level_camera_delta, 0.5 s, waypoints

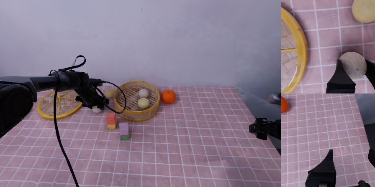R 372 359 234, 11 82 56, 98 -1 -18, 70. L -203 500 452, 5 95 30, 99 0 -15, 43. Camera 522, 0 67 74, 100 0 0

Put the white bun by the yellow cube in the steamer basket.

R501500501500501500501 L530410500500519500457
